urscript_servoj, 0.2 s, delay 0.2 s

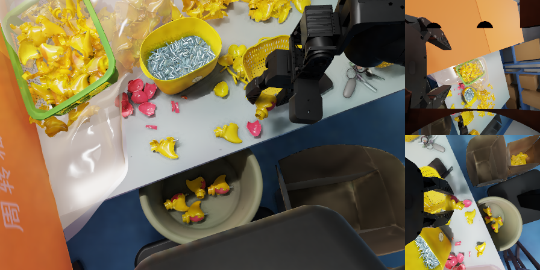R joints -71 -71 80 -116 13 -23 80, 377 -231 105, 6 7 -100, 34 94 8, 55. L joints -26 138 13 -96 140 79 -3, 369 343 531, 54 -12 -83, -27 -96 -3, 108. Camera 139 7 753, 29 -9 -95, -30 -95 0
servoj([-1.2424, -1.2398, 1.4030, -2.0223, 0.2322, -0.3988, 1.4026]) # right
rq_move(125) # right
servoj([-0.4559, 2.4038, 0.2233, -1.6833, 2.4399, 1.3868, -0.0458]) # left
rq_move(0) # left

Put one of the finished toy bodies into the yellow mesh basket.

servoj([-1.2507, -1.1726, 1.2640, -1.5593, 0.2429, -0.8084, 1.3345]) # right
rq_move(223) # right
